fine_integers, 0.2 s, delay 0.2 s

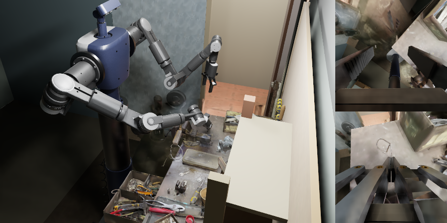R 513 224 38, 14 63 -76, 97 -23 -1, 1. L 443 429 182, -11 5 -99, 67 -73 -11, 74. Camera 782 -1242 1161, -28 78 -56, 94 34 0
51305,22377,3802,-20438,-16133,-7435,110,44276,42935,18218,-28447,-11115,1224,7380

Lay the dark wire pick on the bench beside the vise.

51239,22456,3641,-20445,-16134,-7426,1632,44305,42940,18215,-28450,-11116,1210,7380
